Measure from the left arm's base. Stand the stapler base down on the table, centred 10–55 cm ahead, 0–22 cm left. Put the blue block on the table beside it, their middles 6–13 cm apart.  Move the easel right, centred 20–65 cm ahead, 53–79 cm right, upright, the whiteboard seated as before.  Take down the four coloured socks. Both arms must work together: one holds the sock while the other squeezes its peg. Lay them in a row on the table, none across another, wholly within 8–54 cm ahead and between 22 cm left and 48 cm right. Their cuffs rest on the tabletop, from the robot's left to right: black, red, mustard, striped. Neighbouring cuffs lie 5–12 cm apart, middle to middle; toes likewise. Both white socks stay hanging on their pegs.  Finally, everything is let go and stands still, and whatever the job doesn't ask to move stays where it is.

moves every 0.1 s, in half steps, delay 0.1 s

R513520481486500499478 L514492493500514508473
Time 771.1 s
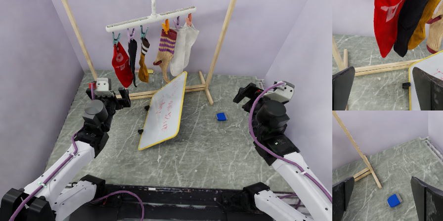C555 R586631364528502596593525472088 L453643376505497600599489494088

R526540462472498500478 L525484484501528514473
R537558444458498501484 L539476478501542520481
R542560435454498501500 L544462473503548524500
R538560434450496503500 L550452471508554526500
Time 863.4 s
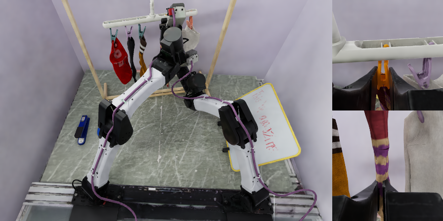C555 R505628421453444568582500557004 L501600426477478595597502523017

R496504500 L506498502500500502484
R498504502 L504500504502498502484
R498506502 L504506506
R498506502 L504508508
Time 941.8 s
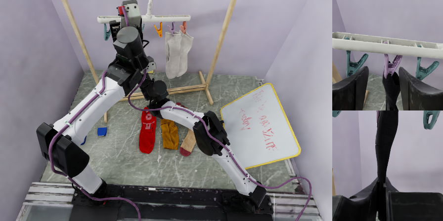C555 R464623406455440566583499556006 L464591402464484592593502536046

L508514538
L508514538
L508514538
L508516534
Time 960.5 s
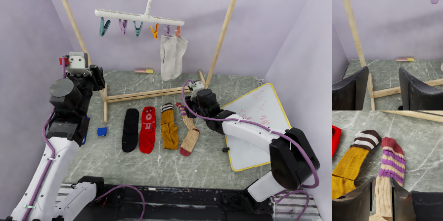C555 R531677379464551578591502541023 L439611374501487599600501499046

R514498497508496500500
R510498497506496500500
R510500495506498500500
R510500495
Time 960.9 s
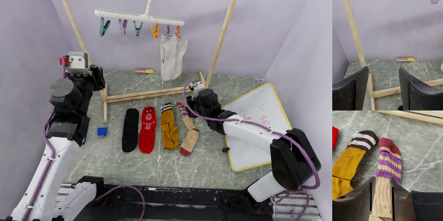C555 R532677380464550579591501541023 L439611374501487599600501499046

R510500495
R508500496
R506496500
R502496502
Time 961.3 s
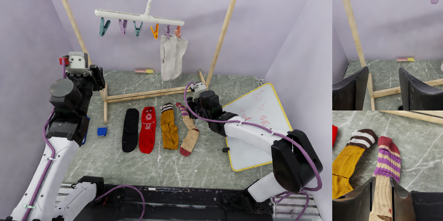C555 R533677379464549579591500542023 L439611374501487599600501499046

hold
hold
R500504498
R500504498
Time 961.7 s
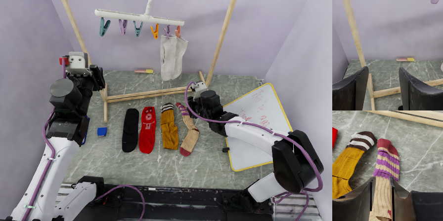C555 R533677380464548580591499542023 L439611374501487599600501499046

R500504498
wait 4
R489522519498500500477
R476542537498500500477
R465560556498500500486
R469550552
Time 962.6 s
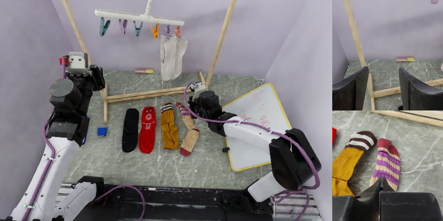C555 R532680381464549579591499542000 L439611374501487599600501499046

R467538558
R466524564510500507500
R466516564512500507500
R477532553508500506500
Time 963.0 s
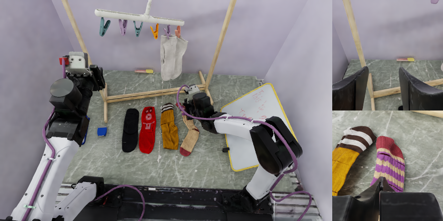C555 R529690385464552577591499542000 L439611374501487599600501499046

R488536541506500504500
R494530536508500506500
R500534532508500504500
R504538526506500504500
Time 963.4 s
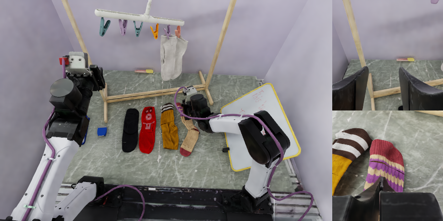C555 R528698390465551578591500541000 L439611374501487599600501499046

R507544518
R507540510
R504532504
R502494496
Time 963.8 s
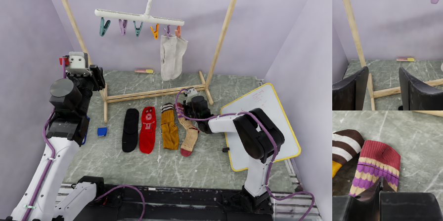C555 R529701392464549580591500541000 L439611374501487599600501499046

R501460490
R504438474496500496500
R506416460494504496500
R503410442490506495500
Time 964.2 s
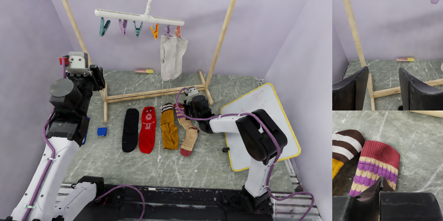C555 R530697391464549580591500541000 L439611374501487599600501499046

R504424428484510493500
R502464438481510491500
R506494460483510491500
R509512483488510493500
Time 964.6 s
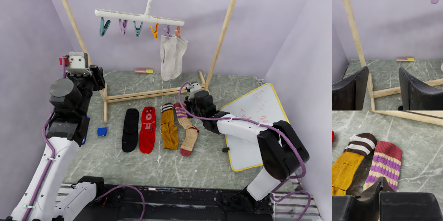C555 R529683383464550579591500541000 L439611374501487599600501499046

R508514494490508495500
R504506498494508496500
R500502502496506498500
R498498504
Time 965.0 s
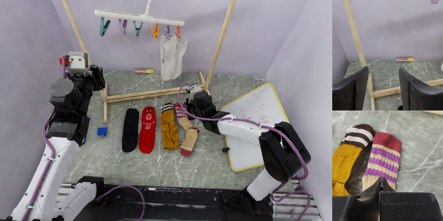C555 R531685381467554577592500539000 L439611374501487599600501499046

R494494504
R494496504
R496502502
R498506500
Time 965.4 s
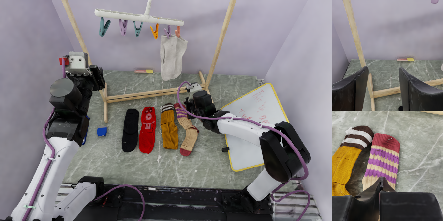C555 R531684382469554578593500537000 L439611374501487599600501499046

R498506500
R498504500
hold
hold
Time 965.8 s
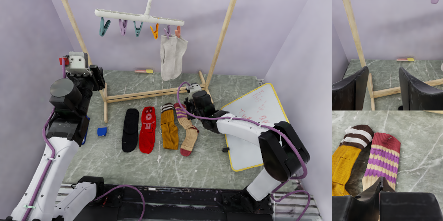C555 R530685382469555578593500537000 L439611374501487599600501499046

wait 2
R490506497486504497500
R480514493471510492500
R473522490459514488500
R477534477451518485500
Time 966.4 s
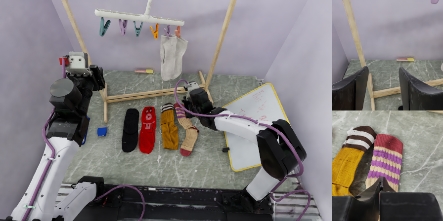C555 R527684383471559576593501536000 L439611374501487599600501499046

R490550465443520481500
R497556458439522478500
R499556456437522478500
R499552452437522478500
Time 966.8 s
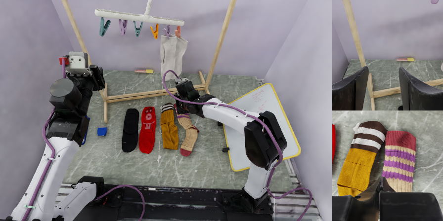C555 R521686383477572565595503530000 L439611374501487599600501499046

R503556450441520478500
R507558447445518479500
R513572449457512483500
R517580453465508488500
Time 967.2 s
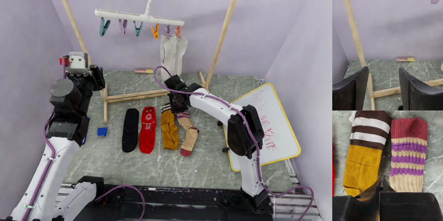C555 R517692382490588547598501520000 L439611374501487599600501499046

R518586459475504491500
R512588467484502495500
R523574475488500497500
R529554482490500499500
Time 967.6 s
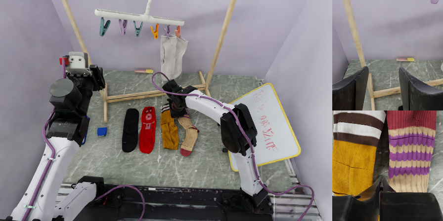C555 R518702379495592539599498517000 L439611374501487599600501499046

R534530492492500500500
R536516498
R535510486
R536508472
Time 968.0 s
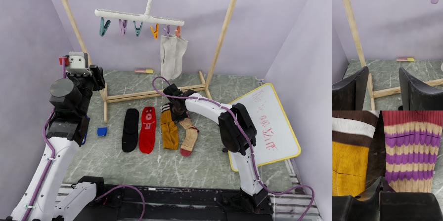C555 R520706378495593538599498516000 L439611374501487599600501499046

R533504450492508500500
R536504434490516499500
R535504420486522497500
R535504414486526497500
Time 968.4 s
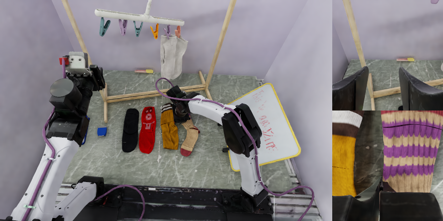C555 R523707375495592538599500513000 L439611374501487599600501499046

R529504408488520495500
R524504402490512495500
R524504402492508494500
R522502404494506494500
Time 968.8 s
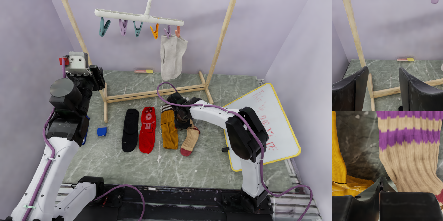C555 R524707364497593536600501505000 L439611374501487599600501499046

R513502423494506494500
R504502440496504496500
R494502460496504496500
R494502468496504494500
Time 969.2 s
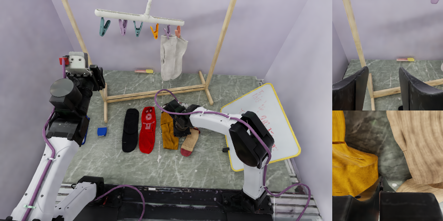C555 R522707355497594535600501505000 L439611374501487599600501499046

R491502477496504494500
R487500483496504494500
R493502490498504492500
R505506490496504492500
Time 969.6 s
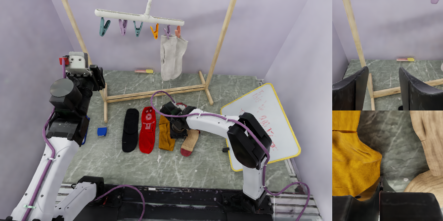C555 R518706353496594535600502505000 L439611374501487599600501499046

R525472488495504490500
R537438488495504490500
R542404492496504492500
R546378491498504494500
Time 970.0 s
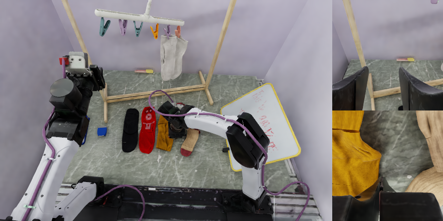C555 R516705353497594534600501505000 L439611374501487599600501499046

R541396490
R541430490498502494500
R543472487495502490500
R541494486493502488500
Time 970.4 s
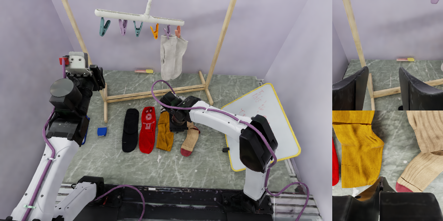C555 R517690353496593536600503504000 L439611374501487599600501499046

R535496490495502490500
R534494494496502492500
R528494496498502494500
R522494497
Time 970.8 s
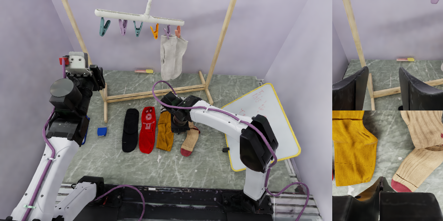C555 R519690352498594533600501503000 L439611374501487599600501499046

R512492495
R504496494
R502502494
R502508496
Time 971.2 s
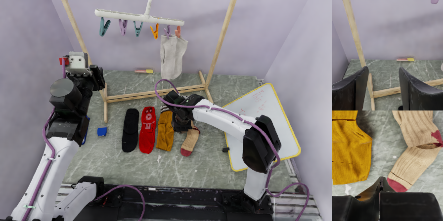C555 R521688352500594534600500503000 L439611374501487599600501499046

R500510496
R498506498
R496506498
R496504500
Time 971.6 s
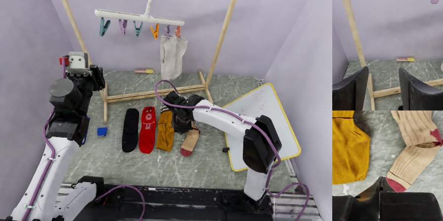C555 R522689351500594533600499503000 L439611374501487599600501499046

R496504500
R496504502
R496504500
R498504502
R523508489
R551512477
R566514466
R574496472504500506500
R569488482509500510500
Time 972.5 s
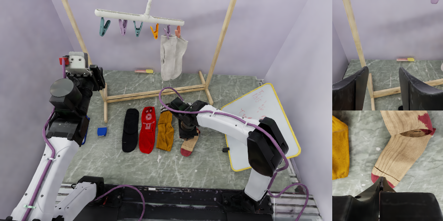C555 R530694345504595530600495503000 L439611374501487599600501499046

R561492482509498510500
R553508483506498508500
R547522483504496508500
R527540490502498508500
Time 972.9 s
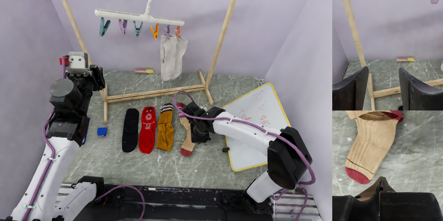C555 R542694341504595532600495502000 L439611374501487599600501499046

R512552499502498508500
R492556508505498510500
R485562511505498512500
R473548514503498510500
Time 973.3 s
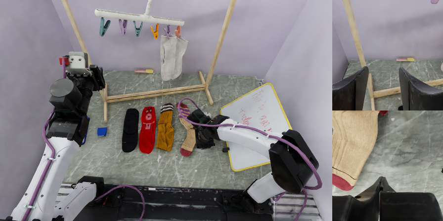C555 R547702338504595532600495503000 L439611374501487599600501499046

R461530514501498510500
R449510517503498510500
R443500515503500510500
R437498516503500510500
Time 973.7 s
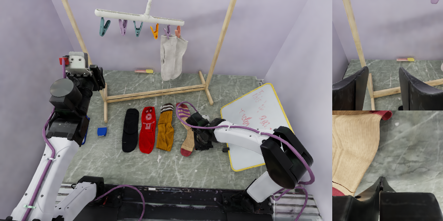C555 R546707339504594532600495503000 L439611374501487599600501499046

R435498516501502510500
R451500513500502508500
R463500510500504508500
R479470509500504508500
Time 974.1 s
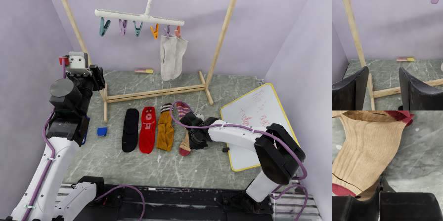C555 R540707340503594533600495505000 L439611374501487599600501499046

R489440511500504508500
R497410512500502508500
R503388514500502508500
R502408508500502508500
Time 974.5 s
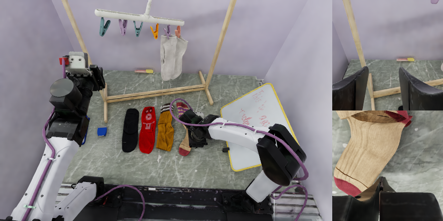C555 R540704341503594533600495504000 L439611374501487599600501499046

R504442502496502506500
R504476492494500502500
R501490490492498502500
R496488496494498504500
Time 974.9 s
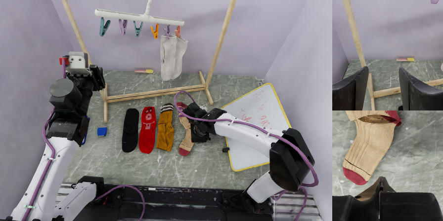C555 R541693342502594535600497503000 L439611374501487599600501499046

R494488500496498504500
R492488502
R490488505
R494494504
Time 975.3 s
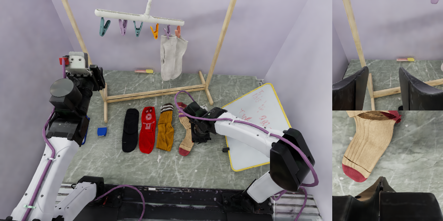C555 R541692342501594533600498503000 L439611374501487599600501499046

hold
hold
hold
hold
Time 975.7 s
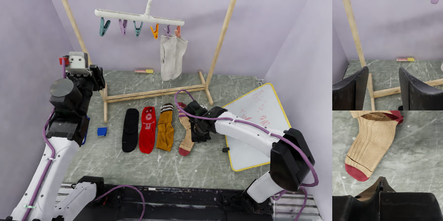C555 R540692342500594533600499504000 L439611374501487599600501499046

hold
R511468513514498501540
R524438527528494502540
R534408538542492505540
R543390546552492505516
R547392549554492501511
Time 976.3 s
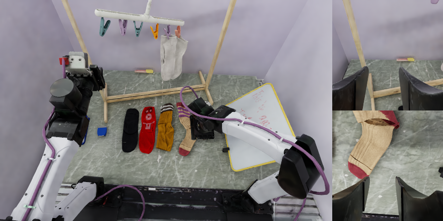C555 R542683344495590542600502507045 L439611374501487599600501499046

R549406549552492497506
R549416549550492495500
R547416551550490495500
R545412551552490497500
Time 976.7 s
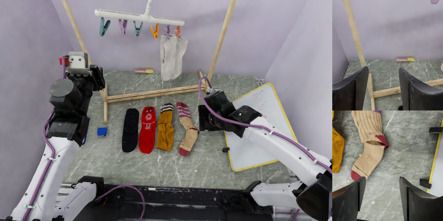C555 R548666350490577563599504512053 L439611374501487599600501499046

R541406554554490499500
R529438542540494498500
R512468529526496496500
R499496520514496497500
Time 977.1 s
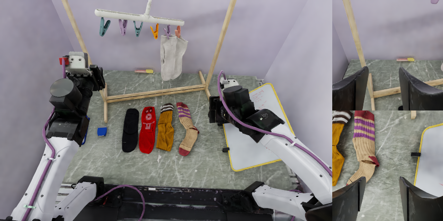C555 R555653355487563577599502515053 L439611374501487599600501499046

R495510514508498498500
R495512512
R495510512
R497506510
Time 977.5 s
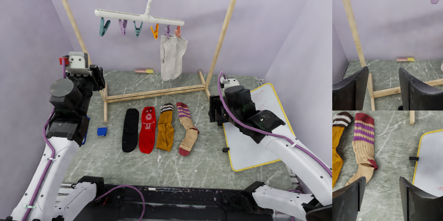C555 R555652357486560579598500518053 L439611374501487599600501499046

R496500508
R498498506
hold
hold
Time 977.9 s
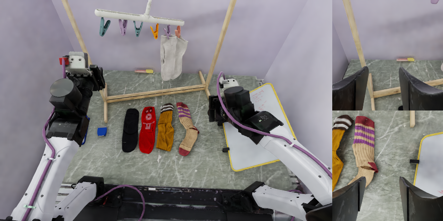C555 R554653358486558580598500517053 L439611374501487599600501499046

hold
hold
R500504498
hold
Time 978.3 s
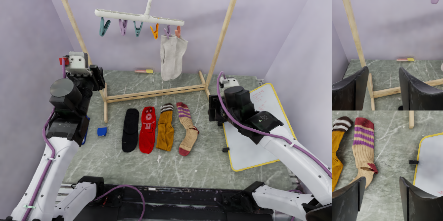C555 R555653358486557581599500517053 L439611374501487599600501499046

hold
hold
hold
hold
